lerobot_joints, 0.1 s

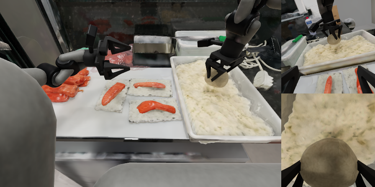R joints -85 49 -72 -91 79 81 -16, 460 -211 124, -2 5 -100, 57 -82 -6, 68. L joints -53 66 -67 -95 68 -43 -65, 469 108 195, 0 -100 1, -96 -1 -27, 87. Torso joints 709. Base. Camera 66 60 444, 69 1 -72, 0 -100 0
{"right_j1.pos": -85.4, "right_j2.pos": 48.7, "right_j3.pos": -71.9, "right_j4.pos": -91.0, "right_j5.pos": 78.6, "right_j6.pos": 81.1, "right_j7.pos": -16.2, "right_grip.pos": 76, "left_j1.pos": -53.1, "left_j2.pos": 66.2, "left_j3.pos": -67.2, "left_j4.pos": -94.9, "left_j5.pos": 67.6, "left_j6.pos": -43.2, "left_j7.pos": -65.3, "left_grip.pos": 97, "t1.pos": 709.4, "forward.pos": 0.0, "left.pos": 0.0, "turn_left.pos": 0.0}

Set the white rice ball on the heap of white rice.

{"right_j1.pos": -86.3, "right_j2.pos": 48.0, "right_j3.pos": -73.5, "right_j4.pos": -90.7, "right_j5.pos": 78.8, "right_j6.pos": 79.9, "right_j7.pos": -12.9, "right_grip.pos": 72, "left_j1.pos": -53.0, "left_j2.pos": 66.2, "left_j3.pos": -67.2, "left_j4.pos": -94.9, "left_j5.pos": 67.6, "left_j6.pos": -43.1, "left_j7.pos": -65.4, "left_grip.pos": 98, "t1.pos": 709.4, "forward.pos": 0.0, "left.pos": 0.0, "turn_left.pos": 0.0}
